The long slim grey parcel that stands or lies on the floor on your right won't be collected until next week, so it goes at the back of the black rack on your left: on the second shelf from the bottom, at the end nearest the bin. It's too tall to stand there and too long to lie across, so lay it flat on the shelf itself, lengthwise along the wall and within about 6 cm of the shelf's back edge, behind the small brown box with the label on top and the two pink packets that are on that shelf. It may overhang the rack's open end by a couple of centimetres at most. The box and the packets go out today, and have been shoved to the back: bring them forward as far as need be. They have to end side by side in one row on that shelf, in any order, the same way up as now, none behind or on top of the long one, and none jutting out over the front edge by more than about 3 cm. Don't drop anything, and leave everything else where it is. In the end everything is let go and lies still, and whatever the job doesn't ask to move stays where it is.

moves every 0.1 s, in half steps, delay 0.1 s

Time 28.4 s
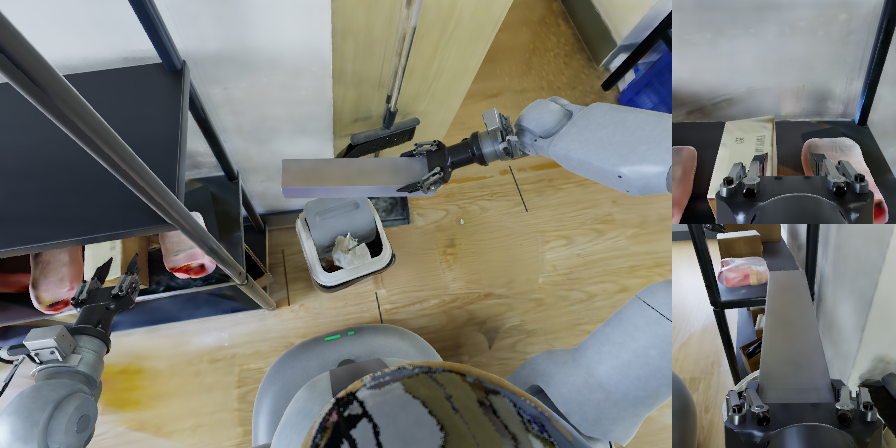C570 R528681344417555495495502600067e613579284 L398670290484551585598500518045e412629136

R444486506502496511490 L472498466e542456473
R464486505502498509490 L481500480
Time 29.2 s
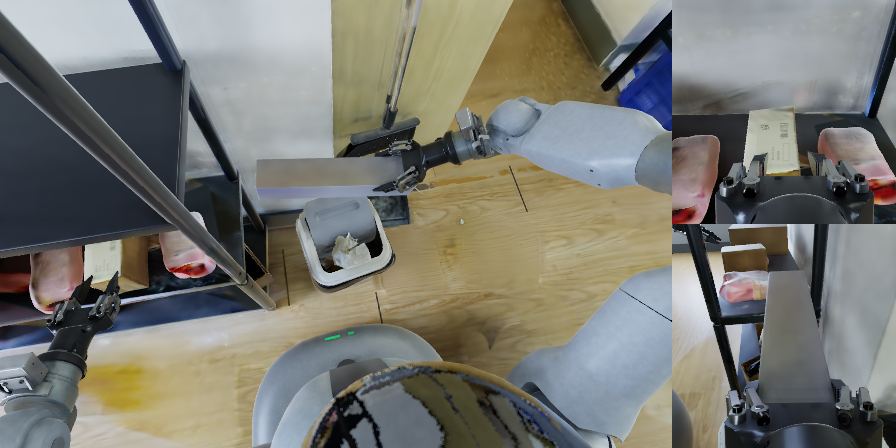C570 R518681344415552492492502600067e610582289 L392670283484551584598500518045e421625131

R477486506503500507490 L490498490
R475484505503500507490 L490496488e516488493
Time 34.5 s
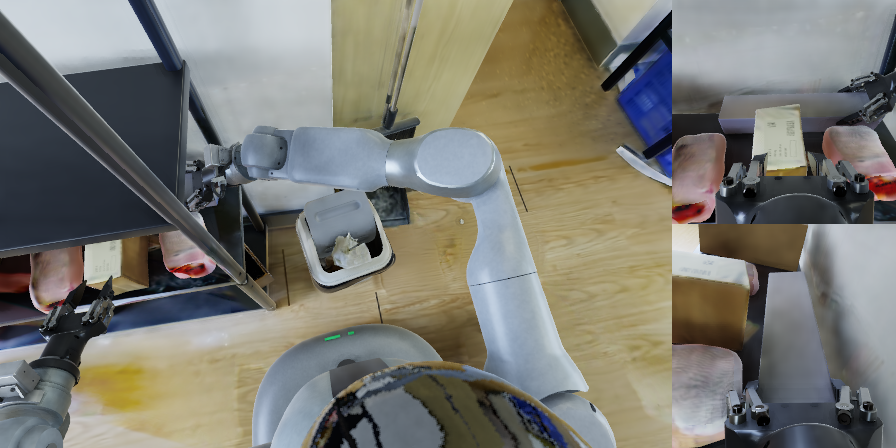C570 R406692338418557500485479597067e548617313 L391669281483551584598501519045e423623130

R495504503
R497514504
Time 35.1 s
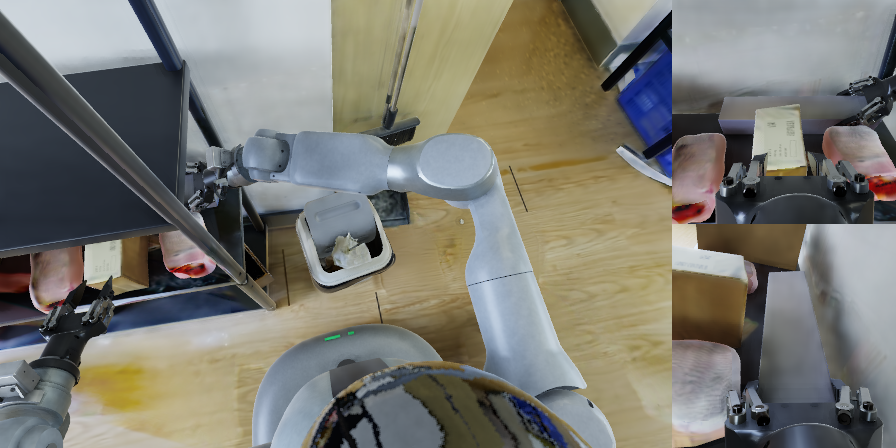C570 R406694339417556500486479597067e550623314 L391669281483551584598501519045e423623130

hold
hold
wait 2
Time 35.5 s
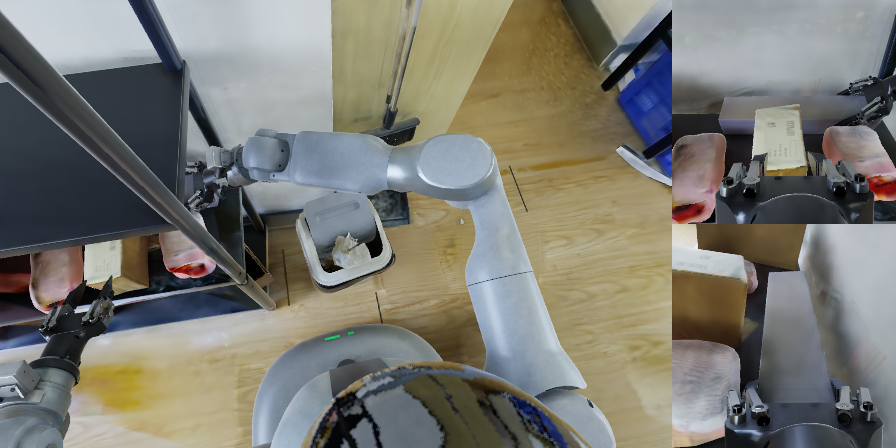C570 R406694339417556500486479597067e550623314 L391669281483551584598501519045e423623130

hold
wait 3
R502502498500500498528
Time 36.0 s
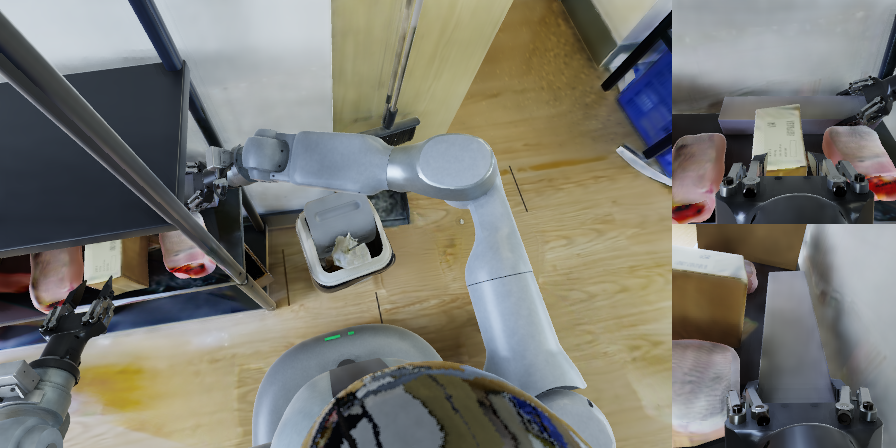C570 R405694339417556500486479597067e550623314 L391669281483551584598501519045e423623130

R502502498500500498528
R500500498500500500524
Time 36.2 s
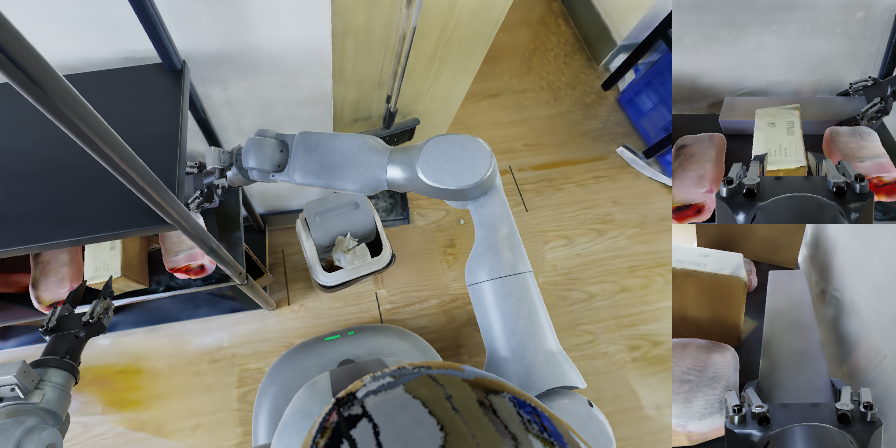C570 R406695339418557501486479597078e550623314 L391669281483551584598501519045e423623130

R501502496500500500508
R501502496
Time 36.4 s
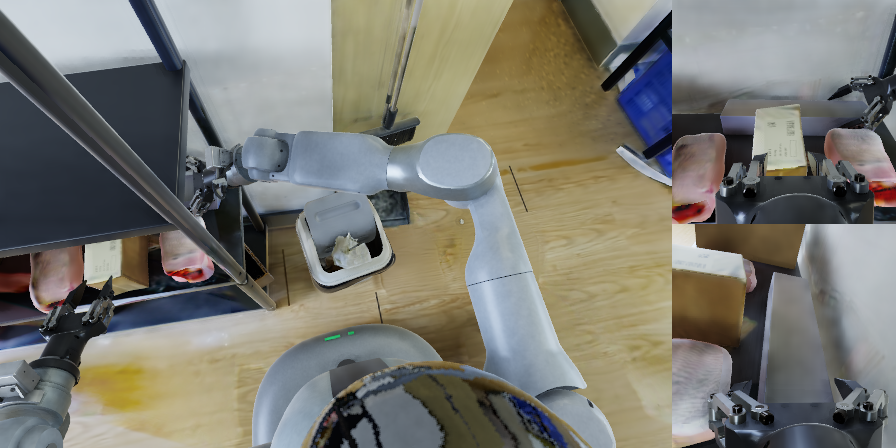C570 R405694339418557501486478597094e550623314 L391669281483551584598501519045e423623130

hold
hold
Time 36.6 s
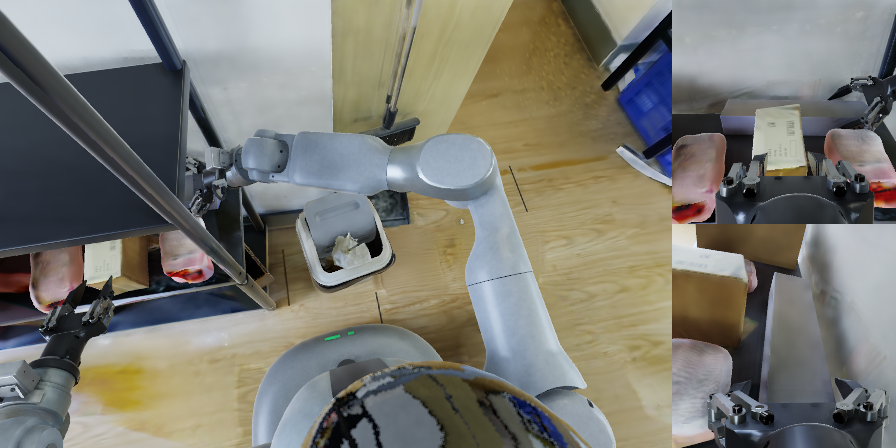C570 R405694339418557501486478597094e550622314 L391669281483551584598501519045e423623130

hold
R504472499
R506442499
R518420479
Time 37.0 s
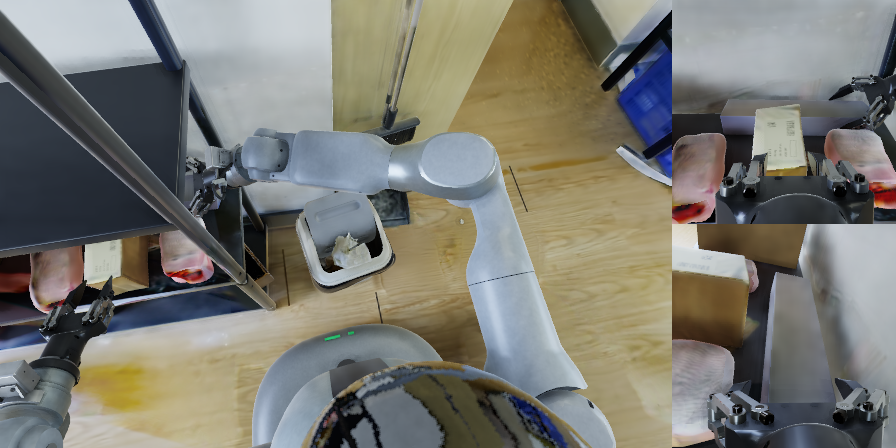C570 R406692338418557500486479597094e551621314 L391669281483551584598501519045e423623130

R535424456
R557432448496498501500e580474505
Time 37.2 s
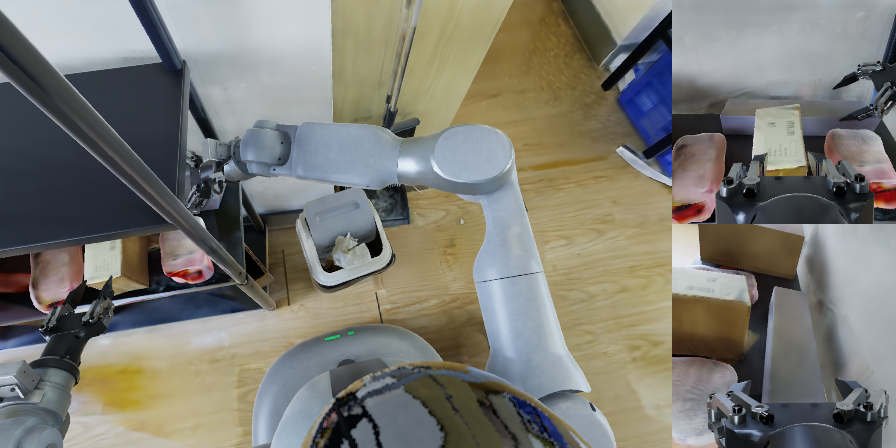C570 R408684336418557501486478597094e555616314 L391669281483551584598501519045e423623130

R570434452494500501500e591480503
R569442479491502502500
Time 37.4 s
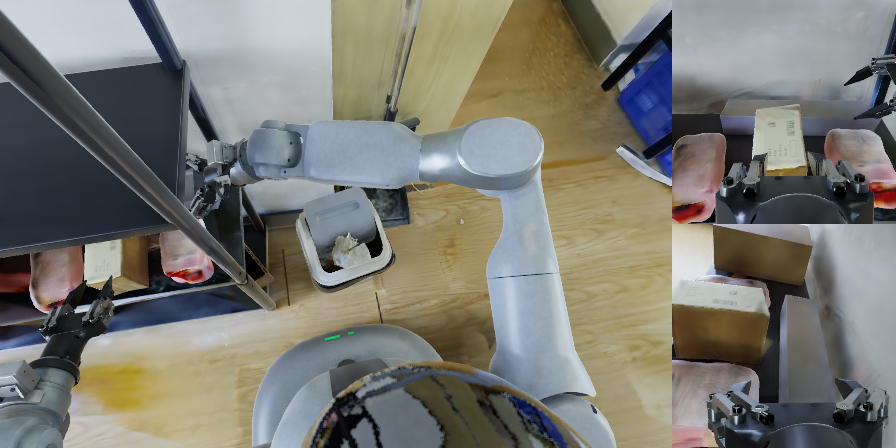C570 R415678331418558500486480597094e562613315 L391669281483551584598501519045e423623130

R560450493489502502500
R562460508490502500500
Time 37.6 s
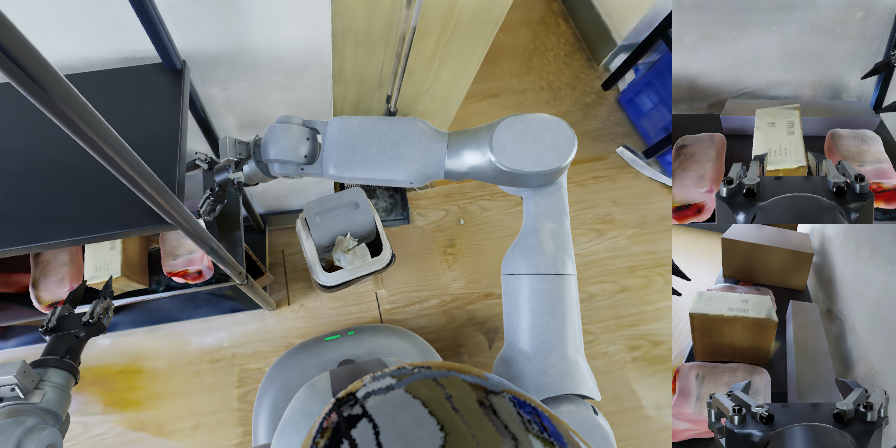C570 R421673328418557498486484598094e570611315 L391669281483551584598501519045e423623130

R559458509492502500500
R559460509490504500500
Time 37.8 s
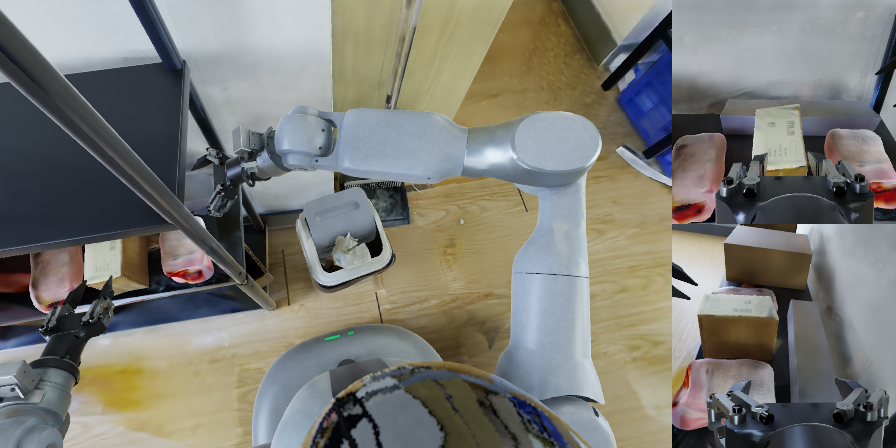C570 R427669329418557496486487598094e576610314 L391669281483551584598501519045e423623130

R560462507490504500500e552466483
R559460509492502500500e551462479
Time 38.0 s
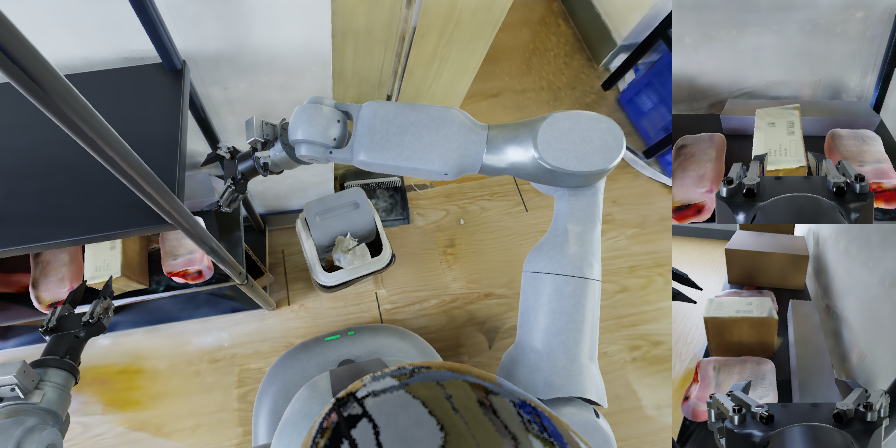C570 R433665329418557495488492599094e581607313 L391669281483551584598501519045e423623130

R561466510492502500500
R561468510490504500500
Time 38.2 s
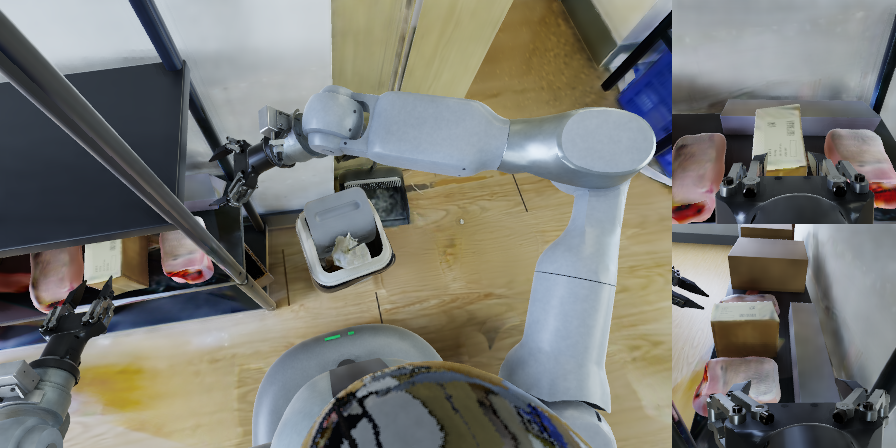C570 R440660329418557492488496599094e588604310 L391669281483551584598501519045e423623130

R561466510490504500500
R537478509494502499500e528476483
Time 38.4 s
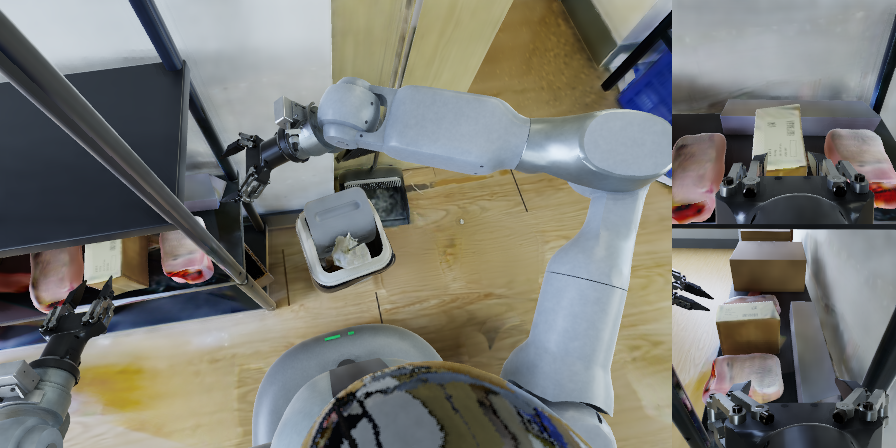C570 R445658330418557491489499599094e591603309 L391669281483551584598501519045e423623130

R513492507e506480491
hold
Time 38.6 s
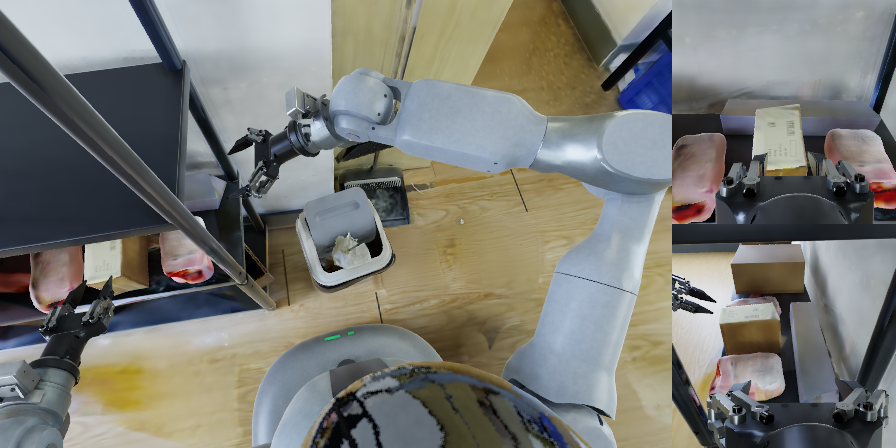C570 R448656330418556491489500599094e594601308 L391669281483551584598501519045e423623130

hold
hold
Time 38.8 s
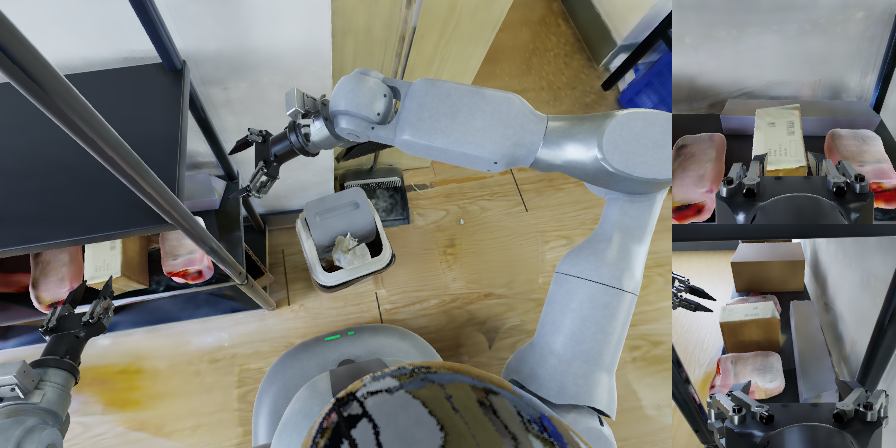C570 R448656330418557491489501599094e594600307 L391669281483551584598501519045e423623130

hold
hold
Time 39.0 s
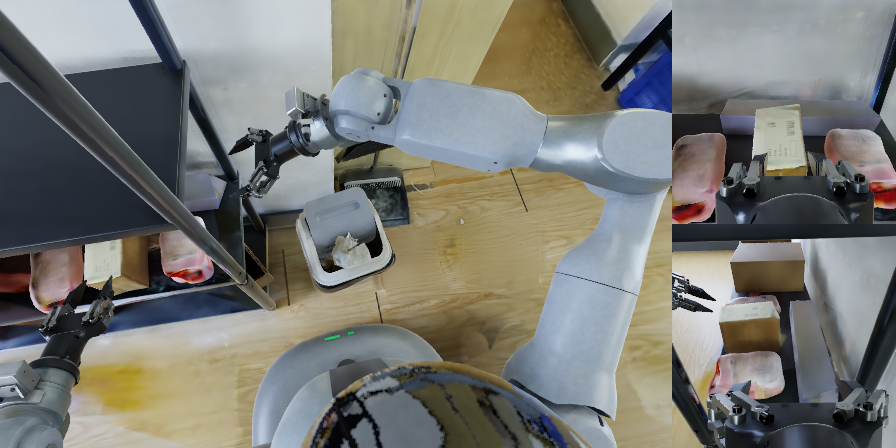C570 R448656330418557491489500599094e594600307 L391669281483551584598501519045e423623130

hold
hold
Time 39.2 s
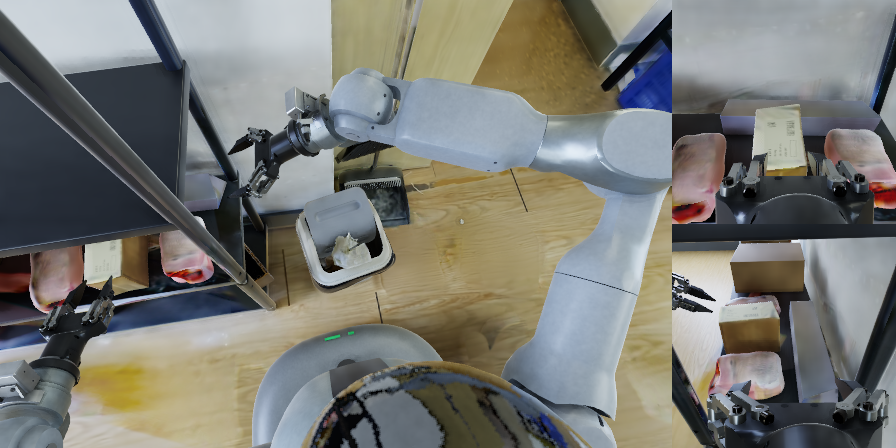C570 R448656330418557491489500599094e594600307 L391669281483551584598501519045e423623130

hold
hold
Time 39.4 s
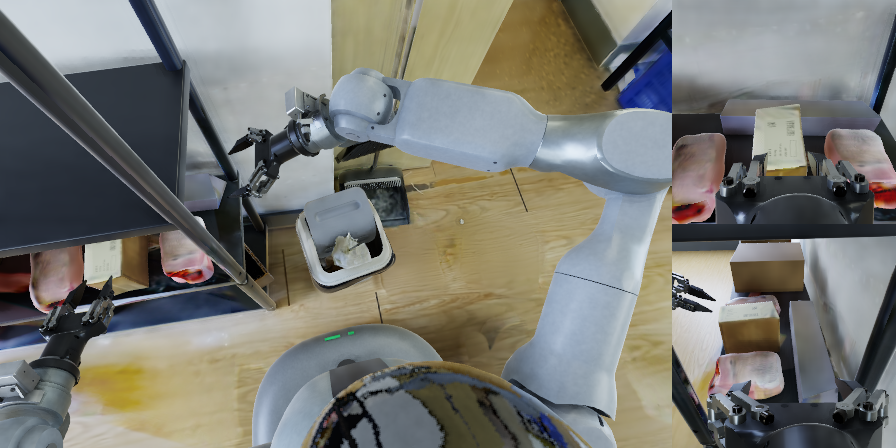C570 R448656330418557491489500599094e594600307 L391669281483551584598501519045e423623130

hold
hold
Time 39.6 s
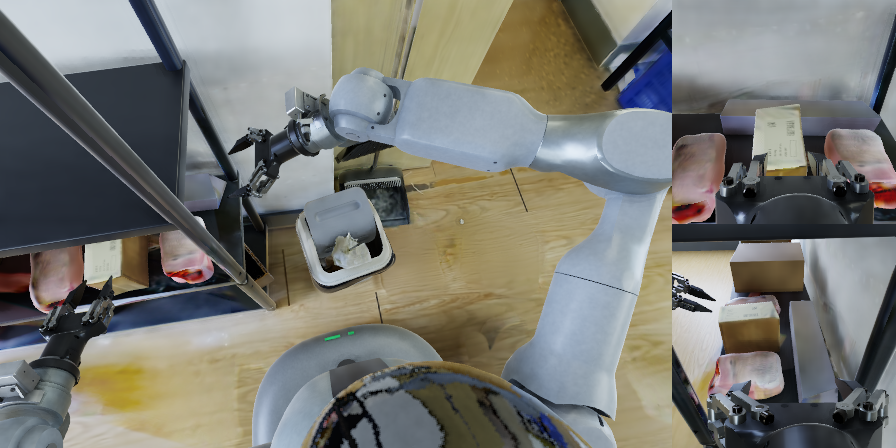C570 R448656330418557491489500599094e594600307 L391669281483551584598501519045e423623130

hold
hold
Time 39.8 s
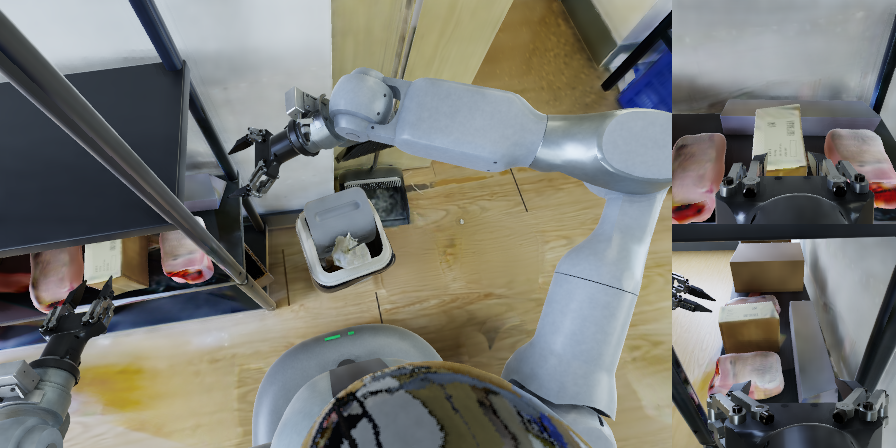C570 R448656330418557491489500599094e594600307 L391669281483551584598501519045e423623130

hold
hold
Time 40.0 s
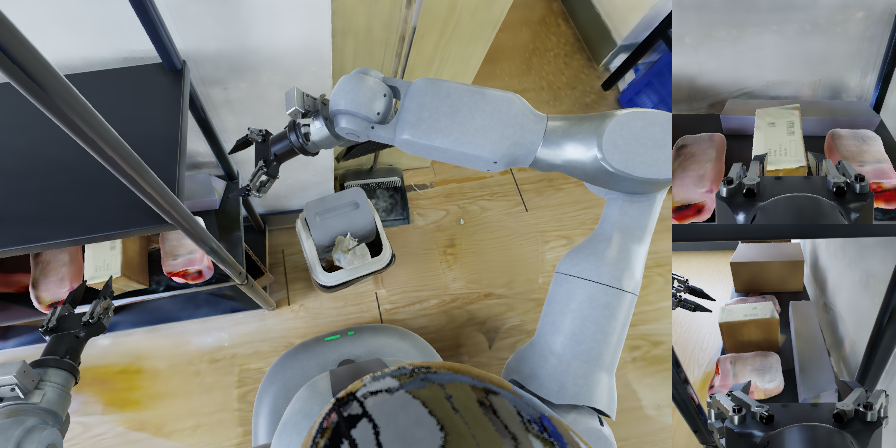C570 R448656330418557491489500599094e594600307 L391669281483551584598501519045e423623130

done
